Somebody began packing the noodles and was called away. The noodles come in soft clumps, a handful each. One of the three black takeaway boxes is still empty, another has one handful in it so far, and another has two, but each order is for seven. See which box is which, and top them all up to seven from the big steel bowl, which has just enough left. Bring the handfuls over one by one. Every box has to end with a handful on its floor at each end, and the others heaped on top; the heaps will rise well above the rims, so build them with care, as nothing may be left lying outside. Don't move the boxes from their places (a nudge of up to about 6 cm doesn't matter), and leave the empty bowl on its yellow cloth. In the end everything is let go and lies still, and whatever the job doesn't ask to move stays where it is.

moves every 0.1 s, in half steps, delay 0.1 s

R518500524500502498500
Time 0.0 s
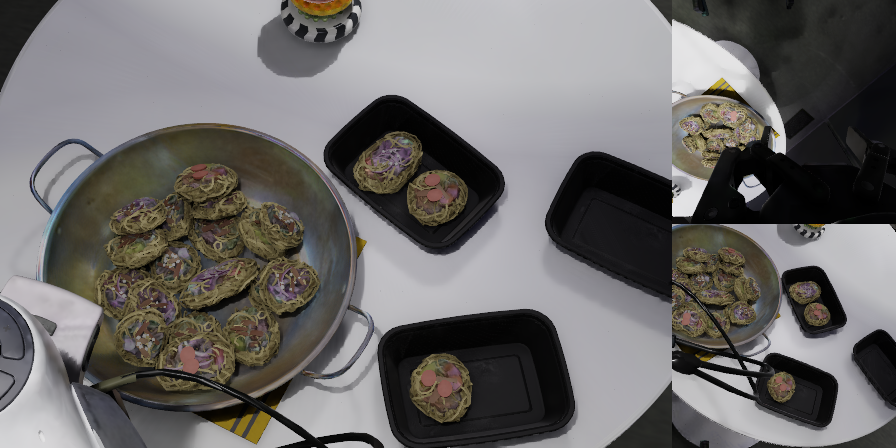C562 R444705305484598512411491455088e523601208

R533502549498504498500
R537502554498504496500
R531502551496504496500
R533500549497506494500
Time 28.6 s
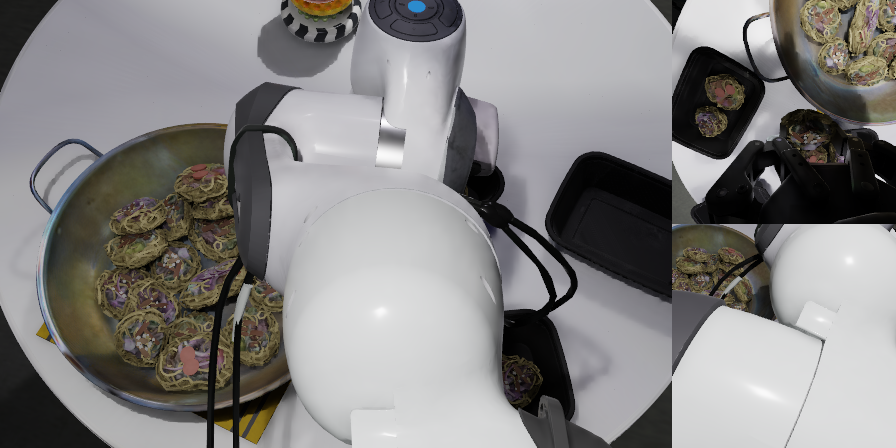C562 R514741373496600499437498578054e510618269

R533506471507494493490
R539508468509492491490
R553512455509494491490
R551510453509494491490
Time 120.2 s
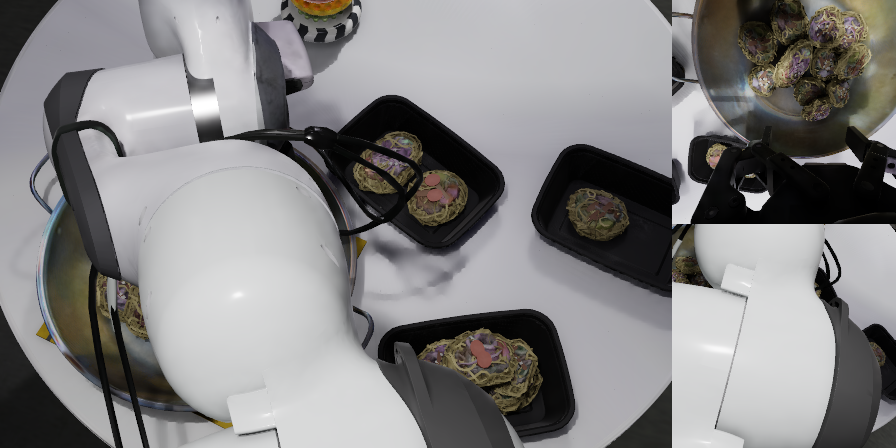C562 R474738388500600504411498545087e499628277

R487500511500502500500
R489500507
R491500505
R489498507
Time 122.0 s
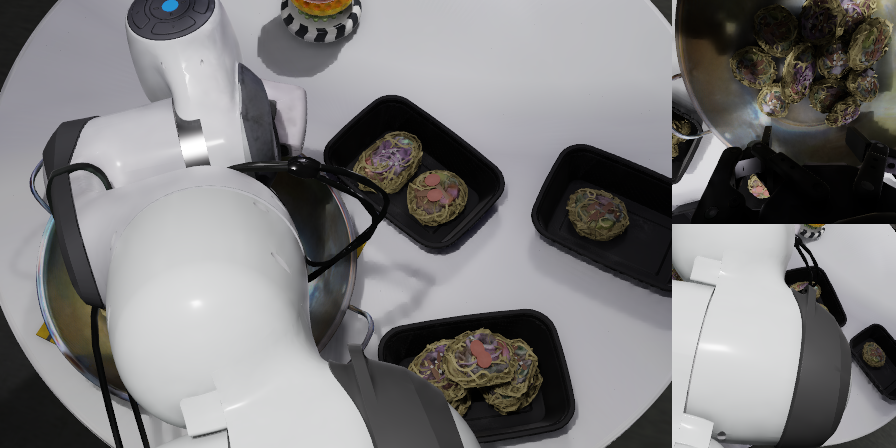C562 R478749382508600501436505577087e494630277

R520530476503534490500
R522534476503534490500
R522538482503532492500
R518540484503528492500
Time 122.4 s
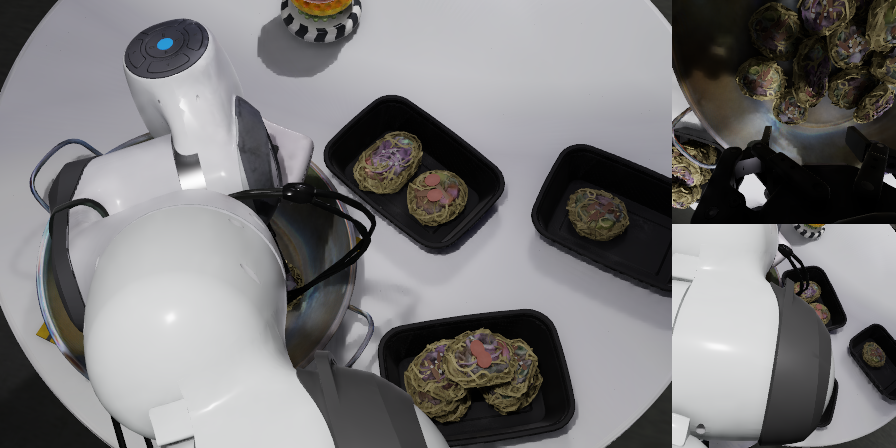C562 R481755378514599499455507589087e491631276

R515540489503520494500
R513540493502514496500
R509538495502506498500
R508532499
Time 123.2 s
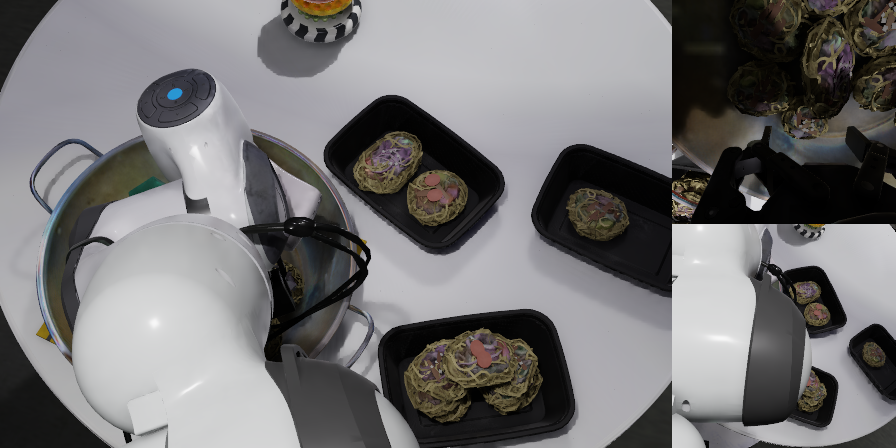C562 R486769375519598498471507596087e487636279

R502514500
R500510502
R500510502
R502516500
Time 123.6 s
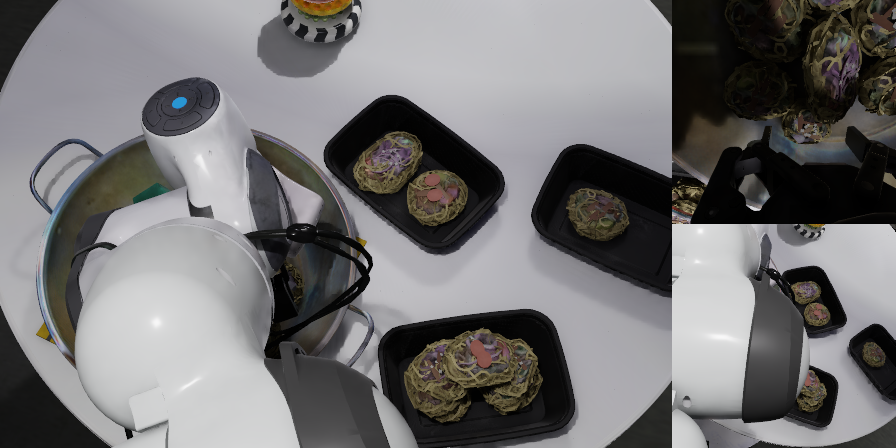C562 R486771375519598498471507596087e487638280

R502516500
R500508500
hold
hold
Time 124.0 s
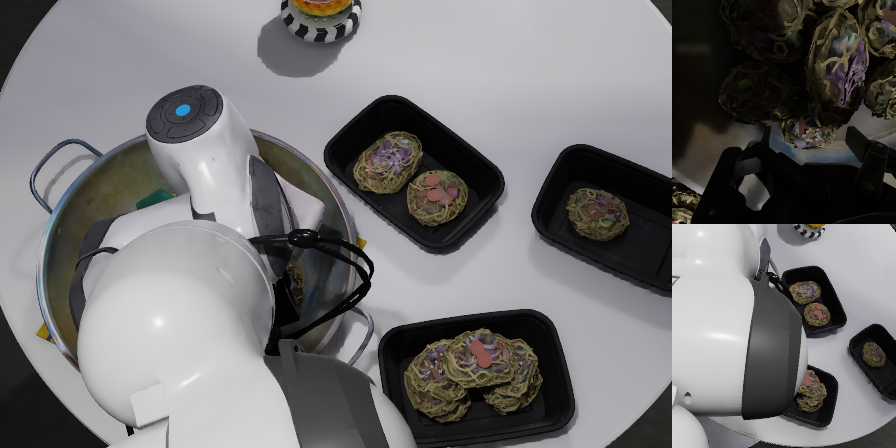C562 R486774375518598498471507596087e487639281

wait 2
R500500500500500500460
R500500500500500500460
R500500500500500500460
R500500500500500500460
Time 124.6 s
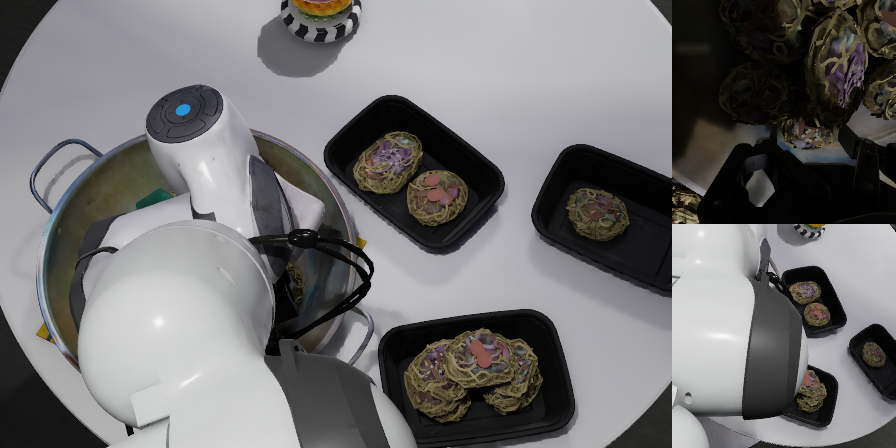C562 R486774375518598498471507596068e487639281

R500498500500500500460
R500500500500500500460
R500498500500500500460
R500496500500500500460
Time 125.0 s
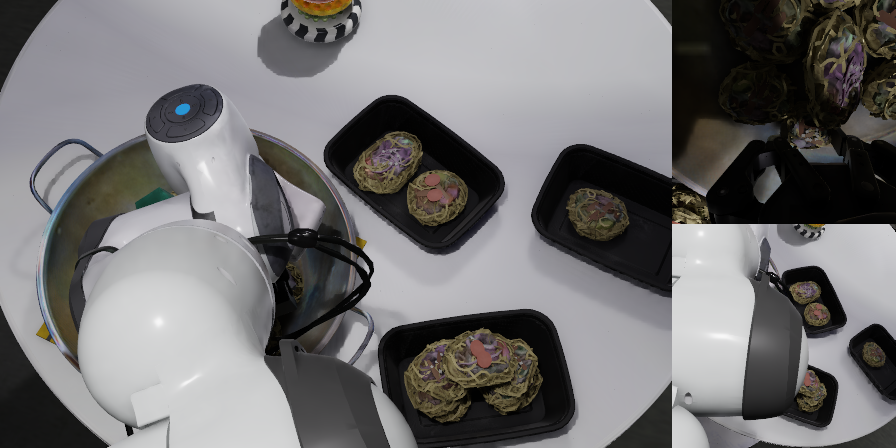C562 R486773375518598499471507596053e487639281

R498486500500500500460
R498476500
R496462500
R496456500
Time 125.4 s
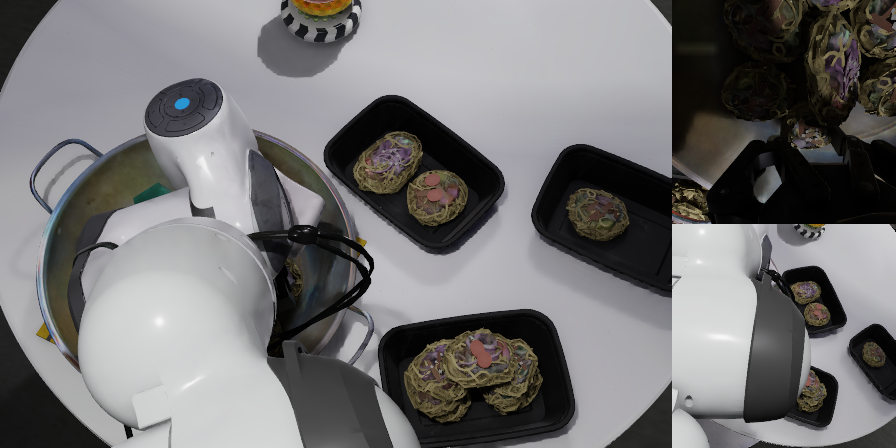C562 R486770375518598499471507596053e487637280

R496440500500502502490
R498428500
R516410502501506508490
R530402503503508512490
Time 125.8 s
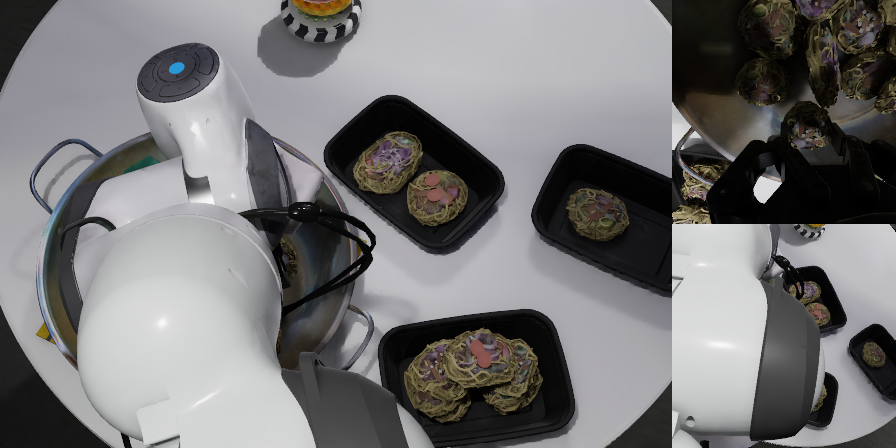C562 R485758375515599499473505596053e490631275

R546404502503508514490
R550406503501508514490
R526450500499504508490
R506488499
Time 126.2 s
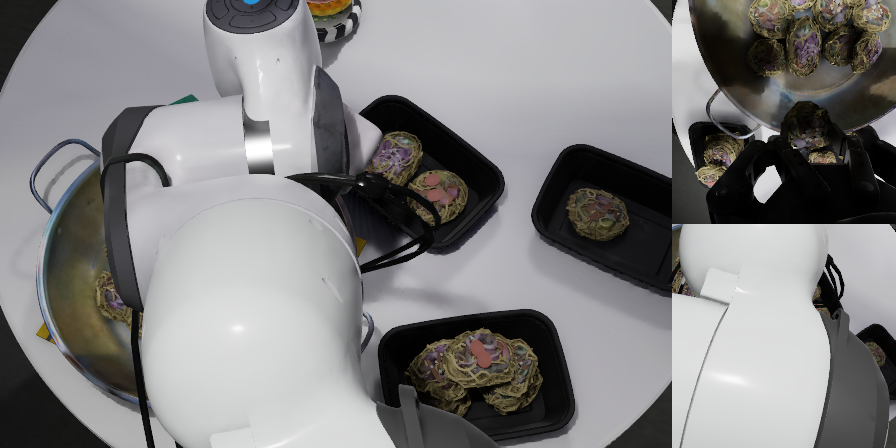C562 R494738377506600500478501598053e498621269

R492512499
R496506504
R504494502
R502496500
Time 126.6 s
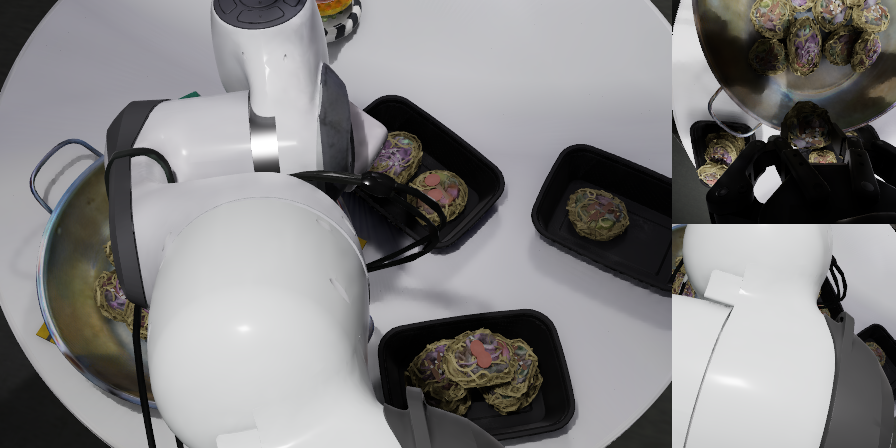C562 R494739376506600500478502597053e499621269

hold
hold
hold
hold
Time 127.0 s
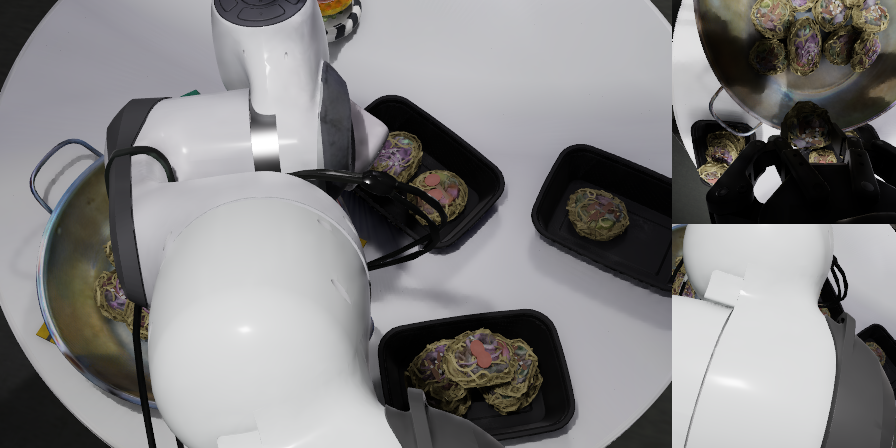C562 R494738376506600499478502597053e499621269

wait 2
R530502505
R560504508500502500490
R566506508
R560506508500502500490
R554508507
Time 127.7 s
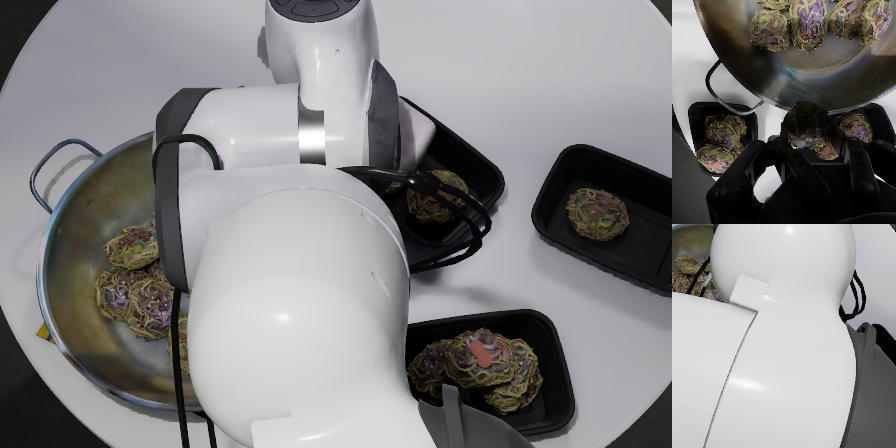C562 R505739378506600499479502598053e502621271

R569508511500502502490
R547504509
R541502508500502502490
R546506506
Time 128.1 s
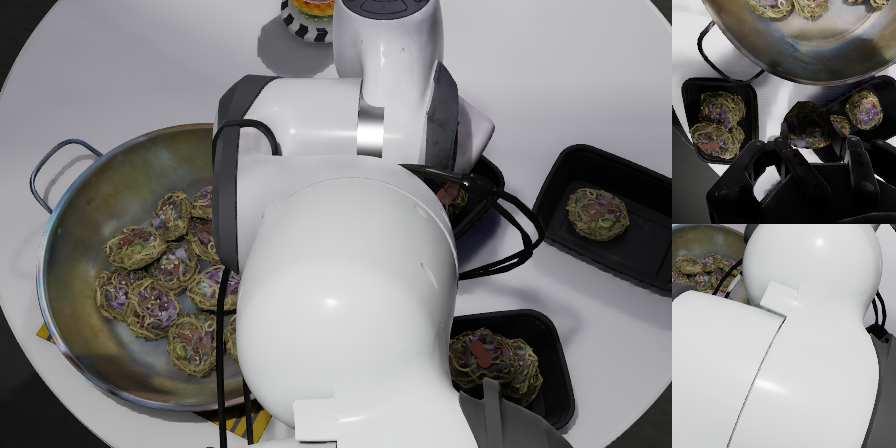C562 R517740379506600499481502598053e505622272

R571508509500504500490
R550504507
R537502508500502502490
R543506508500504502490
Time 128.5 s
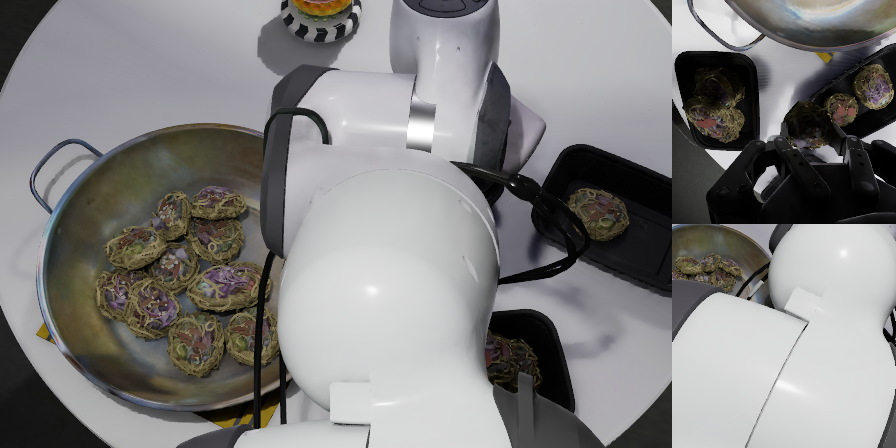C562 R528741380506600499483502599053e508623274

R575508509
R550506507
R535502507500502502490
R543504508500504502490
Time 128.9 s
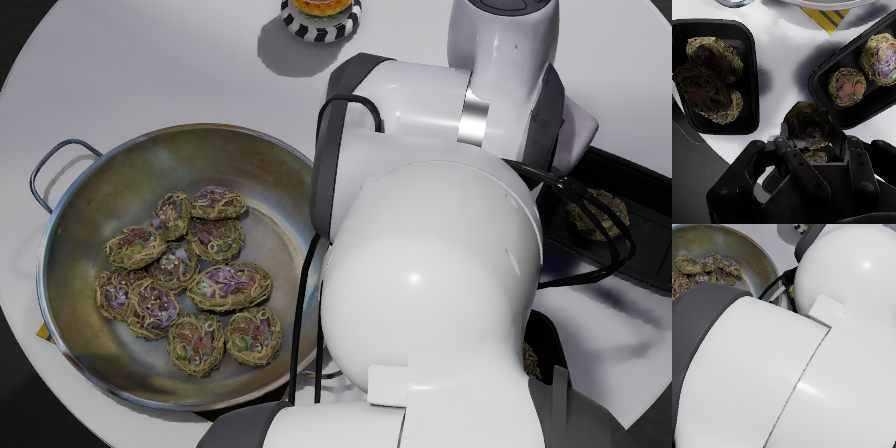C562 R540742382506600499485502599053e512626277

R575508509
R552506505500502502490
R535504507500502502490
R543504510500504502490
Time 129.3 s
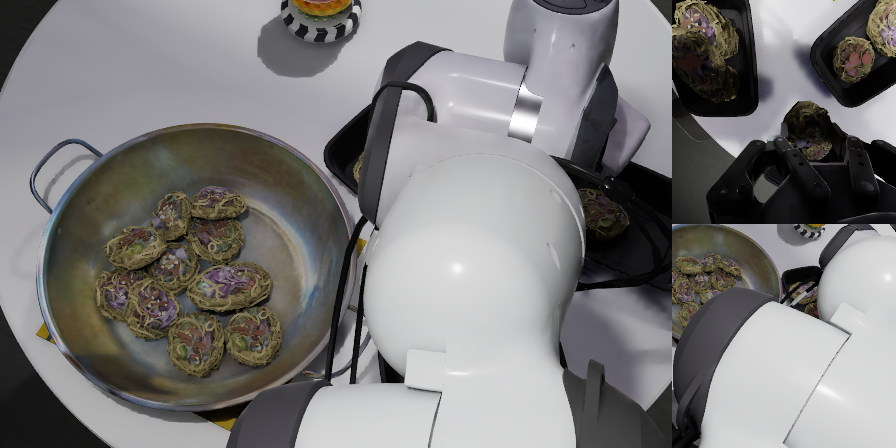C562 R551744383506600499488502599053e516628280

R573506509
R550504507
R535502507500502502490
R543504510500504502490
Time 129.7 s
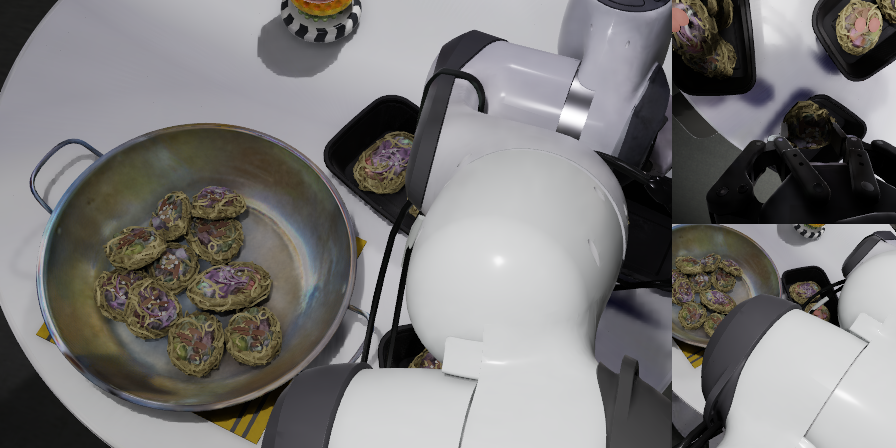C562 R562745384505600499490502599053e520632283

R566508508
R568508508500502502490
R557504511500504502490
R543504510
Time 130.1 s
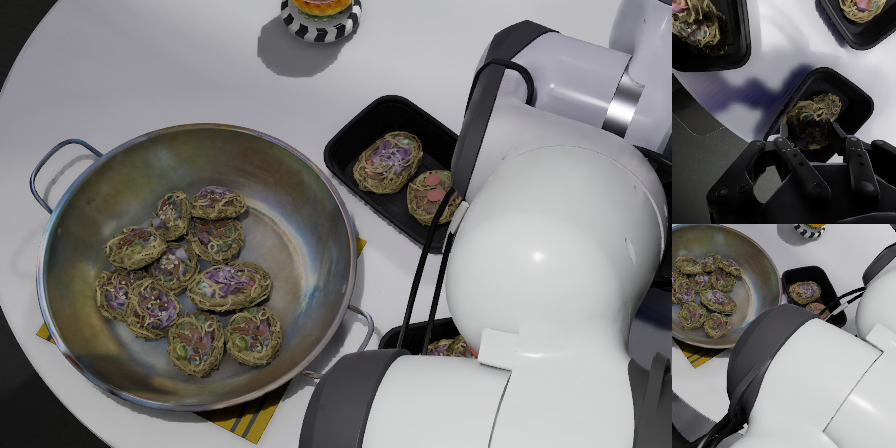C562 R575746386505600499493502600053e525636286

R552510507
R553514509502502502490
R555524509
R551534509500502502490
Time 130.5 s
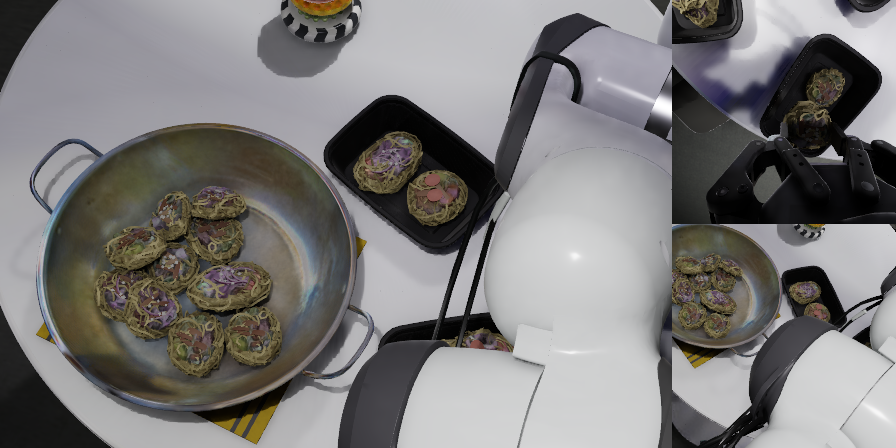C562 R587748387505600499495501600053e530641288

R531540509
R521544508
R514544503502502502490
R512542503
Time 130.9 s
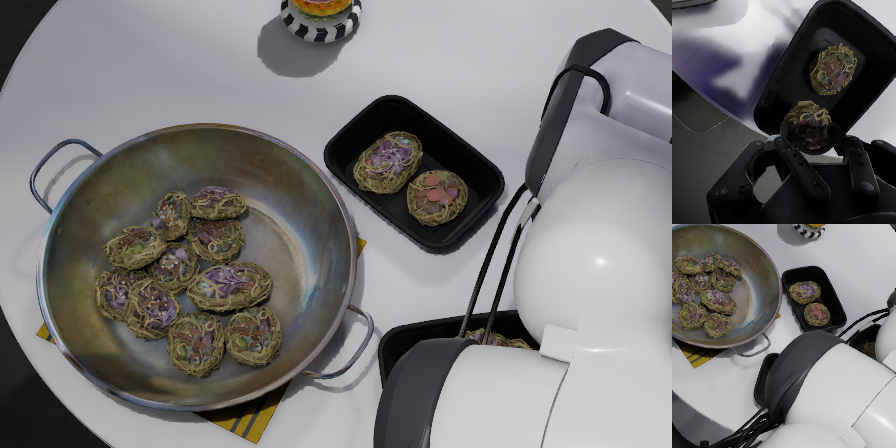C562 R593757388505600498496502600053e535649291

R504540504
R500534504
R500520504
R502516502
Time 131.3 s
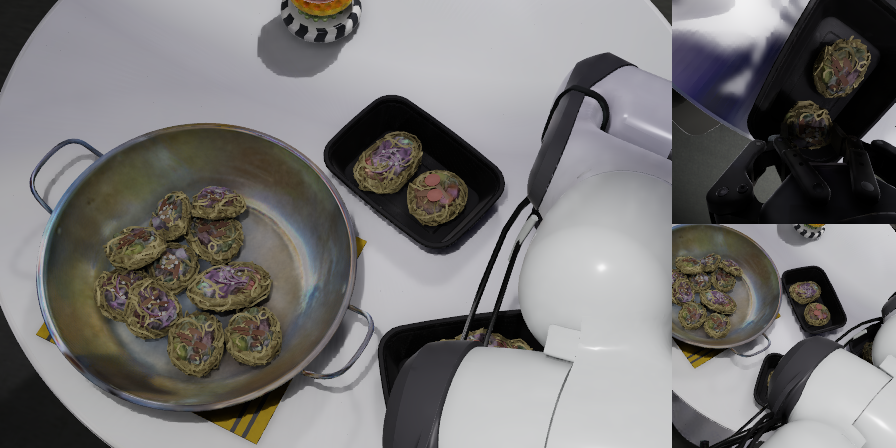C562 R594765388505600499497502600053e536653293

R500516502
R500520502
R500514504
R500508504
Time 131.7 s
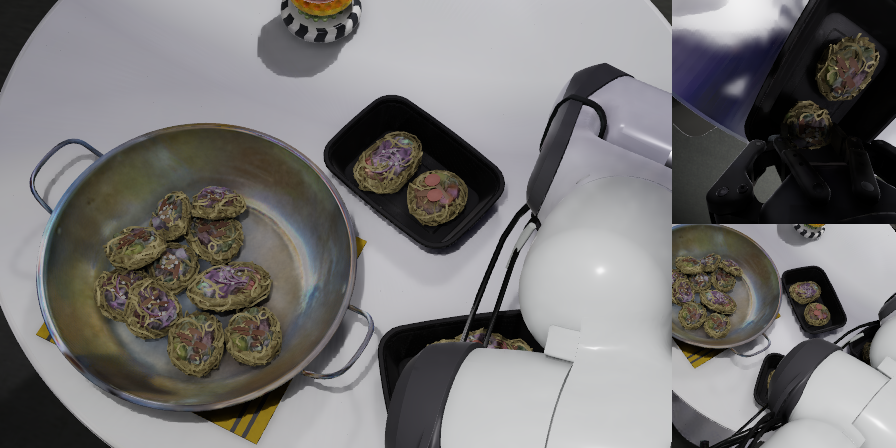C562 R595768388505600499497502600053e536655294

R500510502
R500516500
R500516502
R500508502
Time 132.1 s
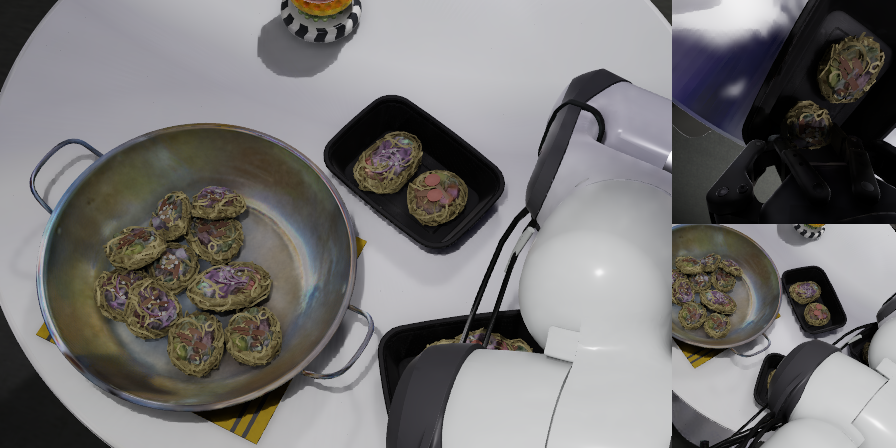C562 R595770388505600499497502600053e537657294

hold
hold
hold
hold
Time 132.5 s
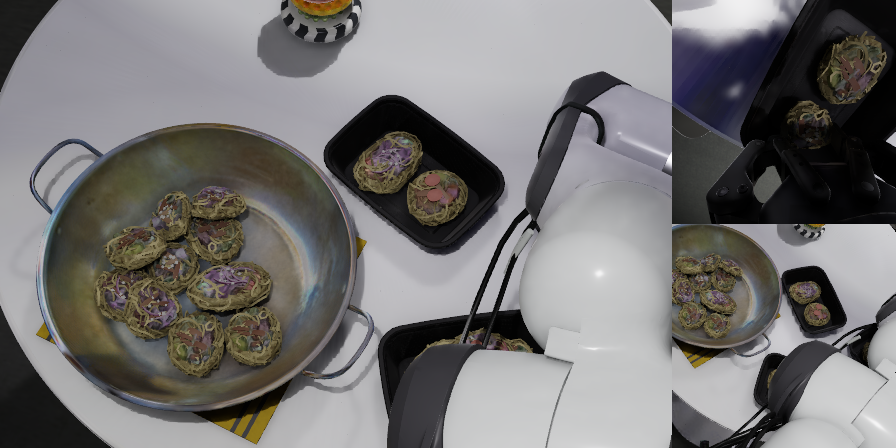C562 R595771388504600499497501600053e537657294

hold
R500500500500500502514
R500500500500500502513
R500500500498500500513
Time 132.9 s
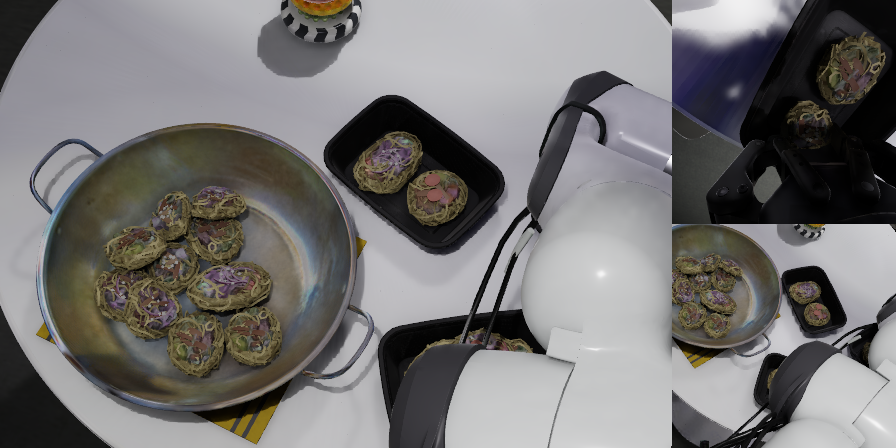C562 R595771388504600499497501600055e537657294

R500500500498500500507
R500482500
R504462498
R498432498
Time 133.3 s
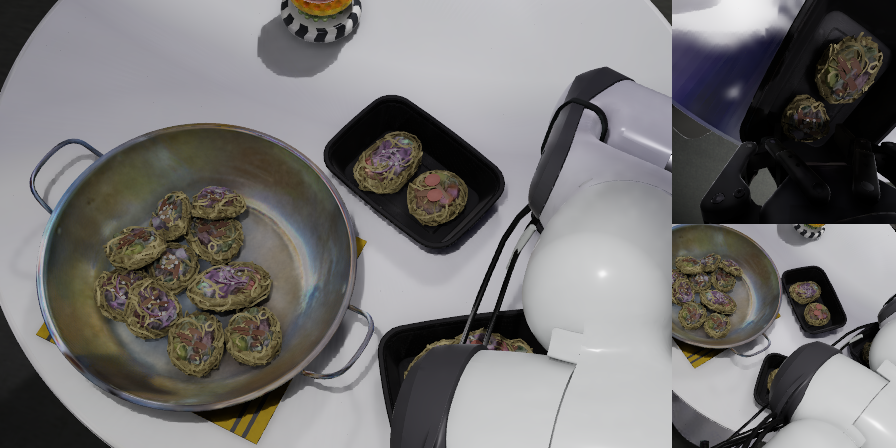C562 R595769389504600499497501600066e537656294

R492420495
R467416489500504500500
R441420484500508500500
R424450479498508498500
